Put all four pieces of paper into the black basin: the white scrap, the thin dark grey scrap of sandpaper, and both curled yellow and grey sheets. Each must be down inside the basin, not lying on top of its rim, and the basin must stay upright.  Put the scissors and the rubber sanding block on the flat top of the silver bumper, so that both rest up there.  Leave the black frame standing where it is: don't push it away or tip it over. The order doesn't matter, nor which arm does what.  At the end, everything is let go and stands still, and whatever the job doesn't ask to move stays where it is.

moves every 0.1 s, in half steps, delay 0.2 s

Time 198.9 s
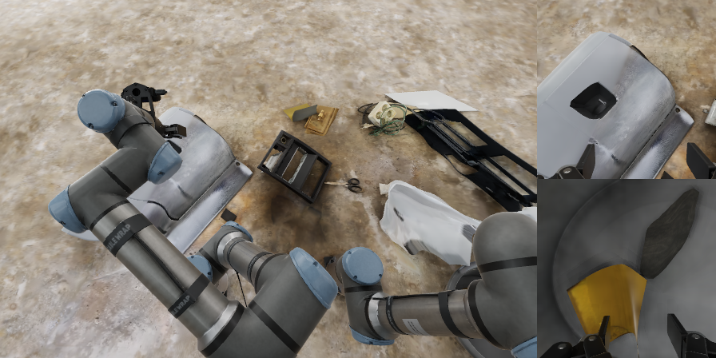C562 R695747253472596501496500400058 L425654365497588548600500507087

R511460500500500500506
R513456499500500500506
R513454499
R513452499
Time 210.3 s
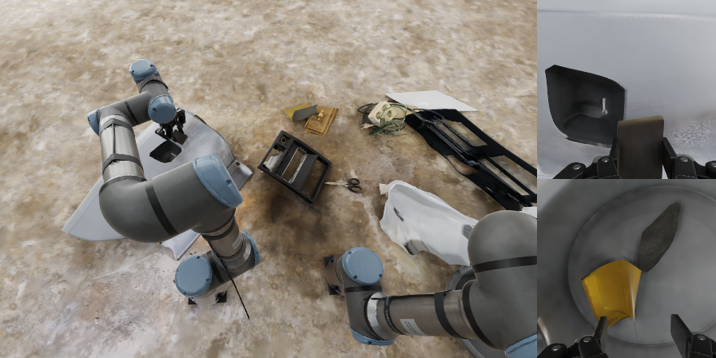C562 R698737252473596501496500400064 L407704409500600500553500585043

L476500530
L489500514
L493500507
L497500503
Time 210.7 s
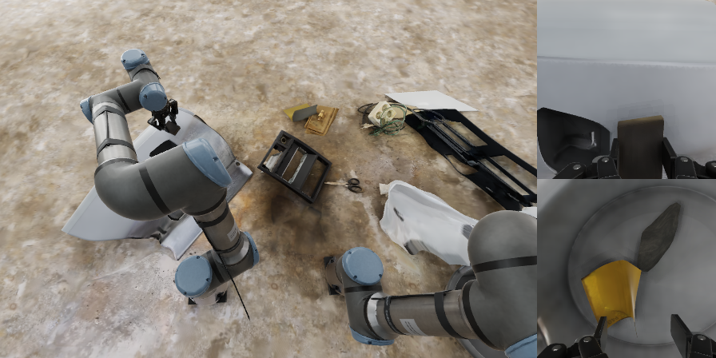C562 R698737252473596501496500400064 L402704415500600500553500585043

hold
hold
hold
L501510499
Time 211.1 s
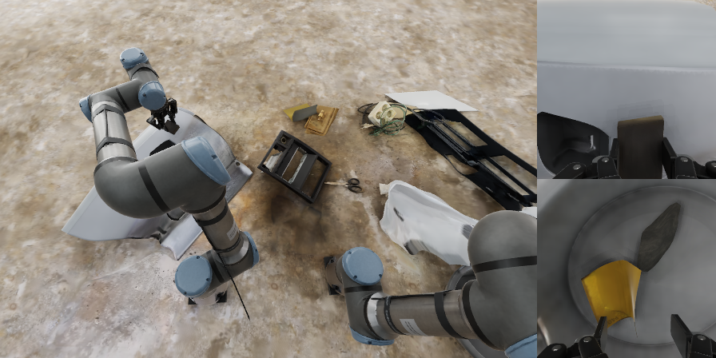C562 R698737252473596501496500400064 L401704416500600500553500585043

L501522499
L501532499
L501538499
L501532499
L501530499
L501528499
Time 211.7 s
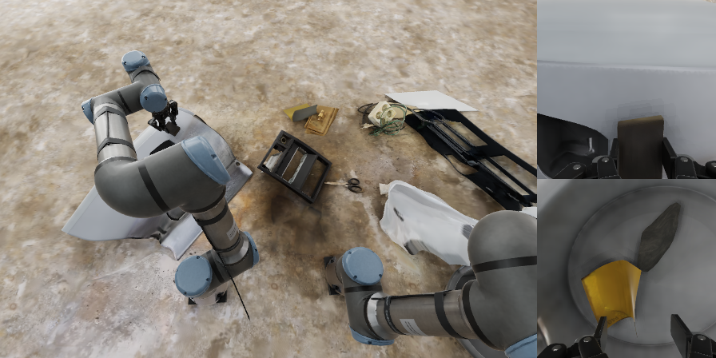C562 R698737252473596501496500400064 L401708416500600500553500585043

L501522499500502500514
L500516500500502500514
L500510500500502500514
L500506500500500500514
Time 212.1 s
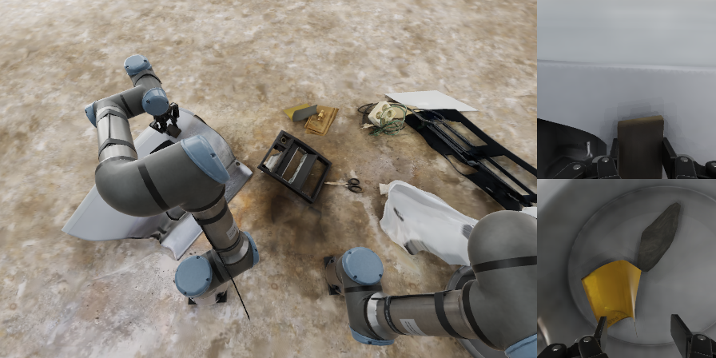C562 R698737252473596501496500400064 L401711416500600500553500585043

L500504500500500500514
hold
hold
hold
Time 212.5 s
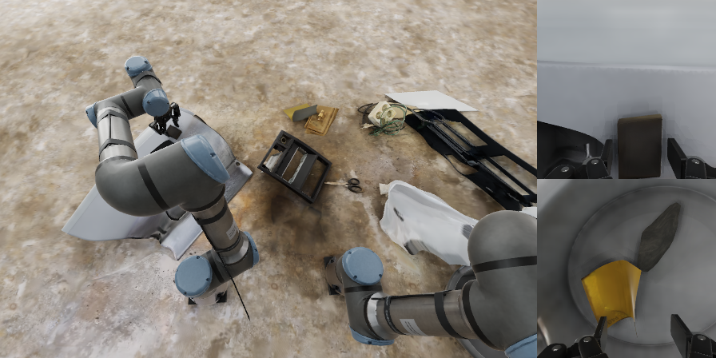C562 R698737252473596501496500400064 L401711416500600500553500585057

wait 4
L500488500
L500476500
L500464500500500500507
L500452500500500500507
L500448500500500500507
L500448500500500500507
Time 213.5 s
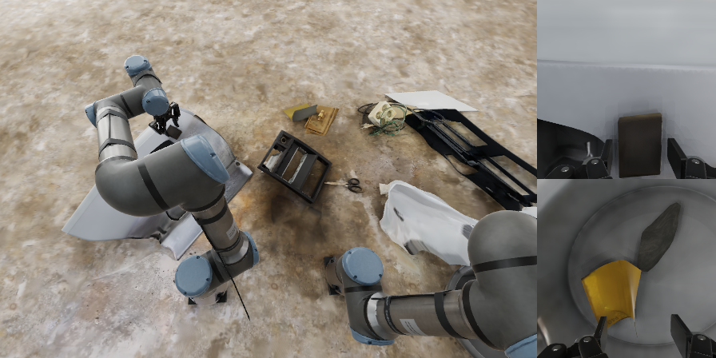C562 R698737252473596501496500400064 L402709416500600500553500585057

L500460500
L500470500
L500482500
L500488500
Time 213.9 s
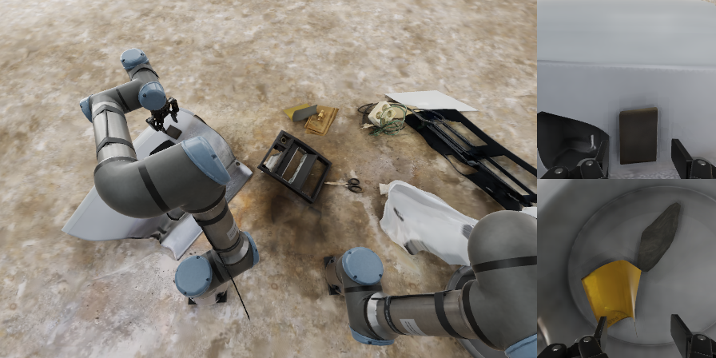C562 R698737252473596501496500400064 L402704416500600500553500585064

L500492500
L499492501
L499494501
L499496501
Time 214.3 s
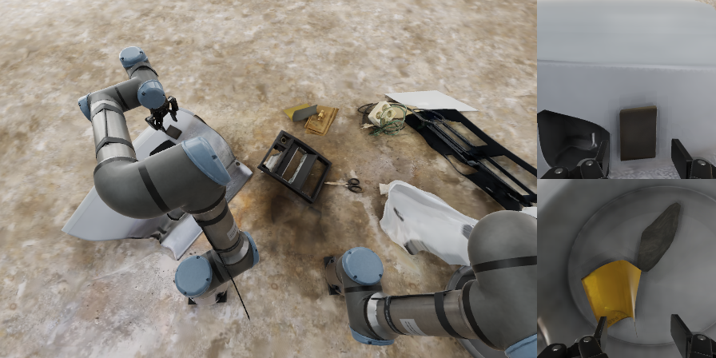C562 R698737252473596501496500400064 L402703416500600500553500585064

hold
hold
hold
hold
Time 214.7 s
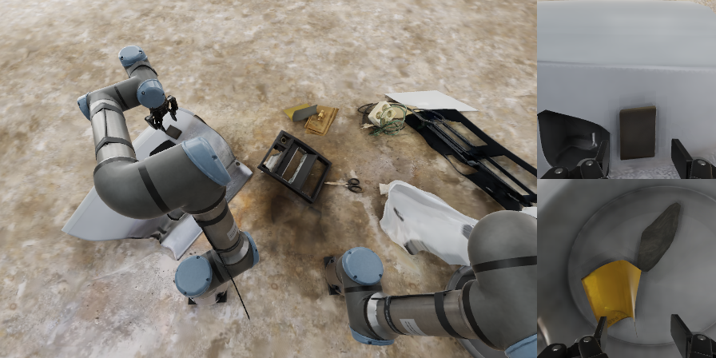C562 R698737252473596501496500400064 L401702416500600500553500585064

L521502504500508500500
L576506514500526500500
L657512524500556500500
L747518527500586500500
L719516522500576500500
L773520507500596500500
L706516500500572500500
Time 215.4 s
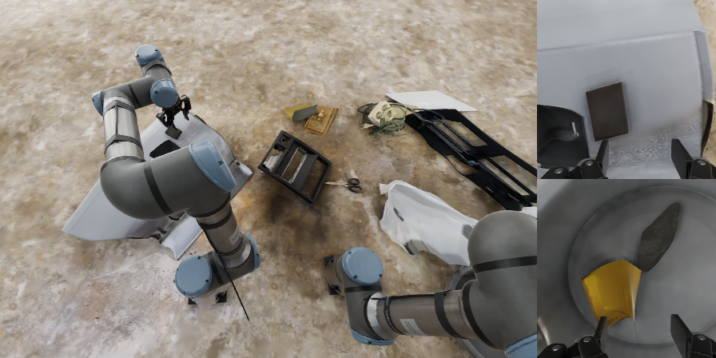C562 R698737252473596501496500400064 L421704419500600500572500569064

L756518482500590500500
L791520461500604500500
L740518461500586500500
L753518442500592500500
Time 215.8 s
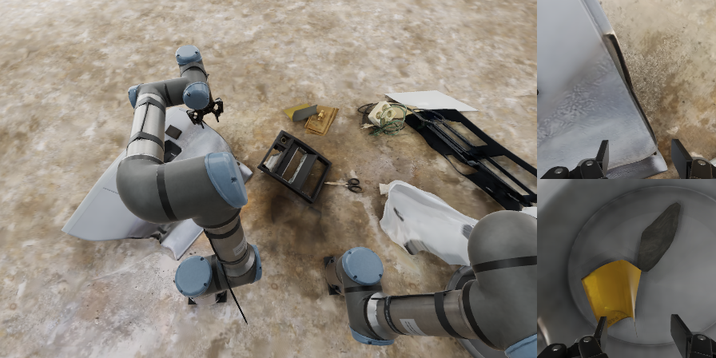C562 R698737252473596501496500400064 L450706419500600500592500540064

L731518434500586500500
L692516438500572500500
L636512452500552500500
L583508468500532500500
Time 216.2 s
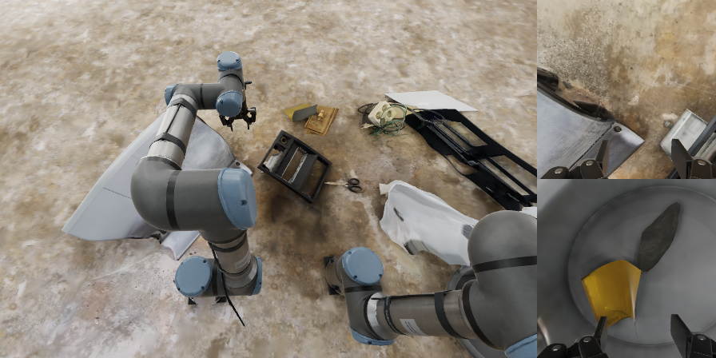C562 R698737252473596501496500400064 L480707413500600500600500503064

L545504480500518500500
L523504489500508500500
L511502494
L506502497
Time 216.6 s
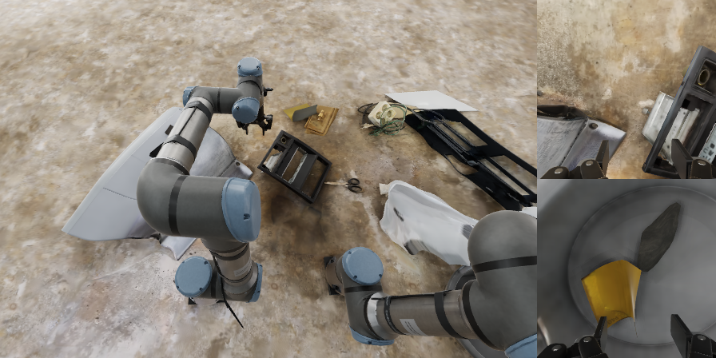C562 R698737252473596501496500400064 L489708409500600500600500490064

hold
hold
hold
hold
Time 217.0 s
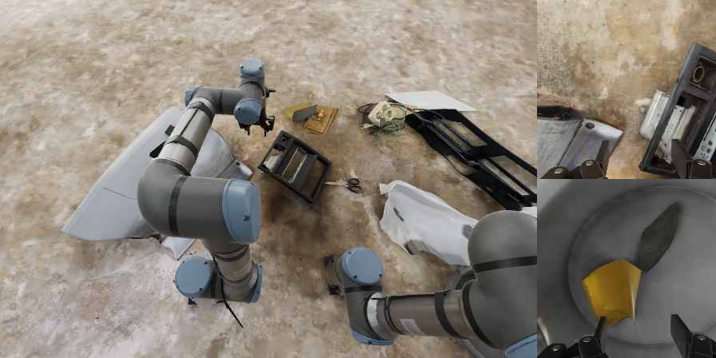C562 R698737252473596501496500400064 L490708409500600500599500489064

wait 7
L510504501500506500500
L537514503500518500500
L578530504500538500500
L629550504500562500500
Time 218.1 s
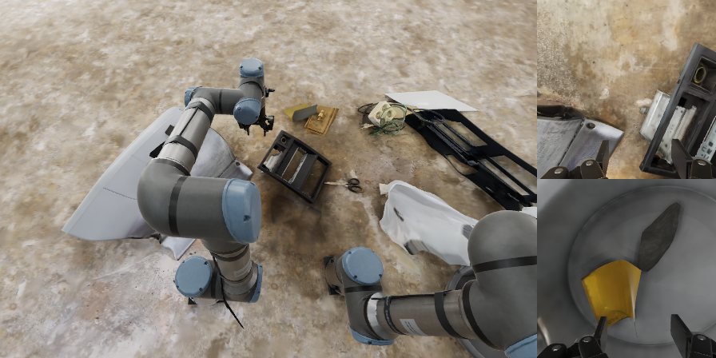C562 R698737252473596501496500400064 L490709409500600500599500489064

L678570497500586500500
L725590485500606500500
L687576483500586500500
L711588468500598500500
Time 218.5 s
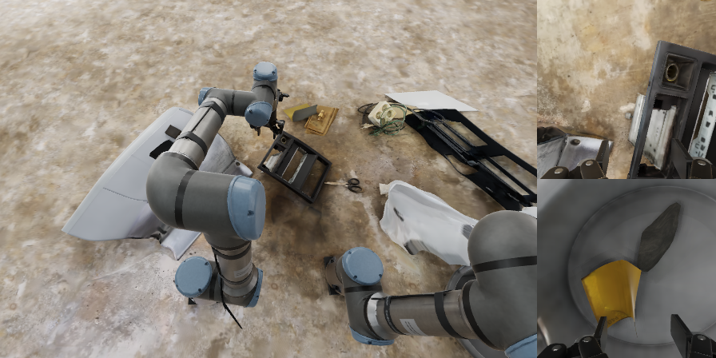C562 R698737252473596501496500400064 L507715409500600500593500462064

L732600447500608500500
L690582452500588500500
L714596431501600501500
L728608408501606501500
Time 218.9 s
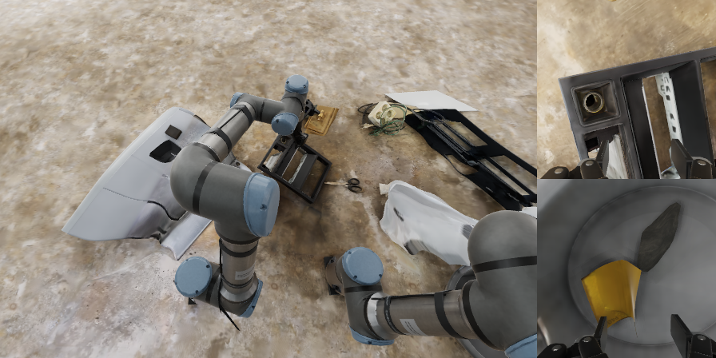C562 R698737252473596501496500400064 L532726405500600500569499428064

L683588422501586501500
L692596404500592500500
L688598391500592500500
L685600383500592500500
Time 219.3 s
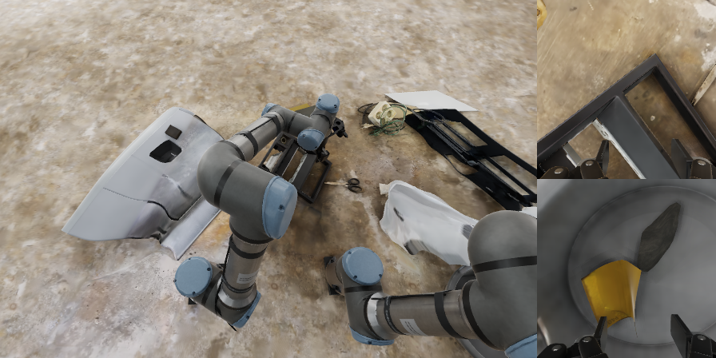C562 R698737252473596501496500400064 L557737396500600500536500407064

L667592384500584500500
L629572405500566500500
L585548432500544500500
L550530459500526500500
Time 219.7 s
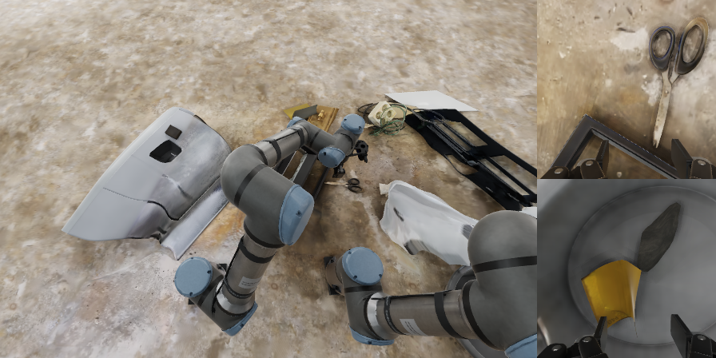C562 R698737252473596501496500400064 L578748383500600500501500400064

L525516477500514500500
L514508489500506500500
L507504493
L504502496
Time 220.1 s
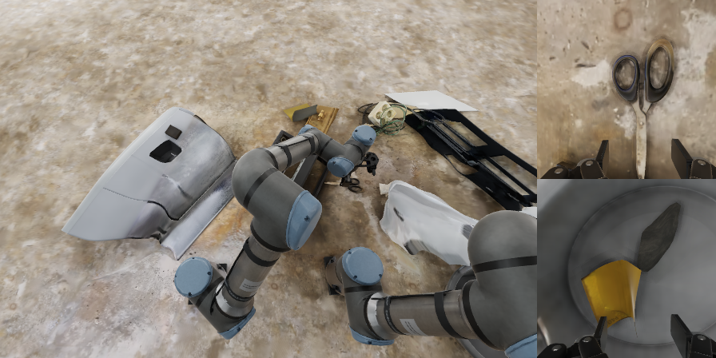C562 R698737252473596501496500400064 L583752379500600500490500400064

L503502497
hold
hold
hold
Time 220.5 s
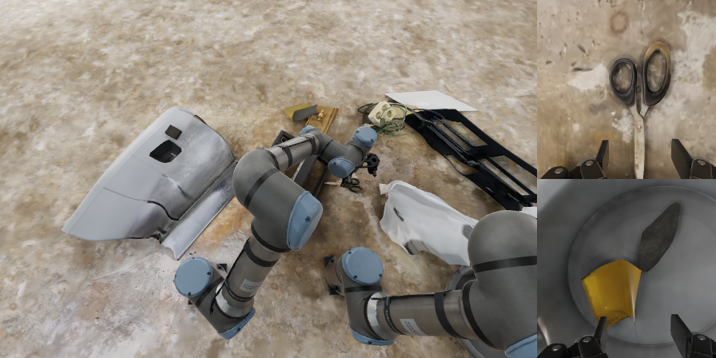C562 R698737252473596501496500400064 L584752378500600500490500401064

hold
L500508500500500500474
L503518497500500500474
L503528497500500500474
L503536494
L501538496500500500485
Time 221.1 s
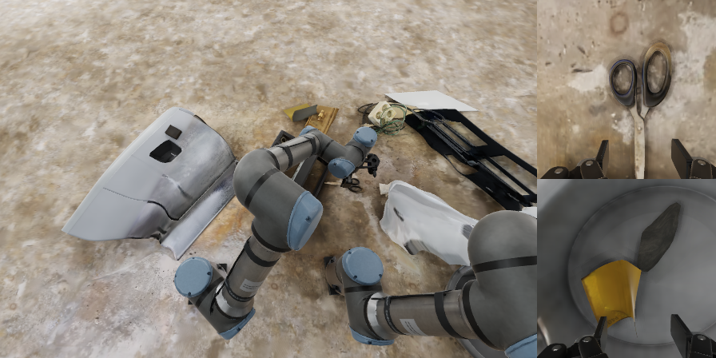C562 R698737252473596501496500400064 L584753378500600500489500401053

L500538497
L500530497
L499526499
L499522499
